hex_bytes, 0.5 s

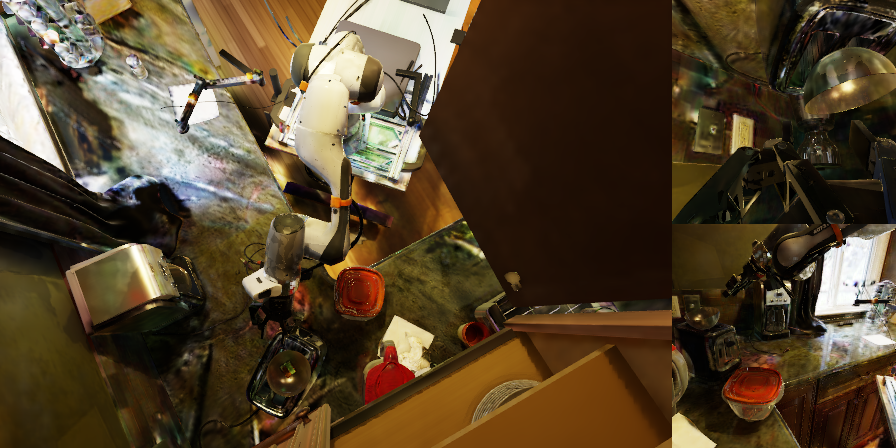R -163 1081 -48, -17 65 -74, 97 -2 -23, 46. Camera 1396, 0 97 23, 100 0 0

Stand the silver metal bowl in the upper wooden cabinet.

7FE8077FA804813803741
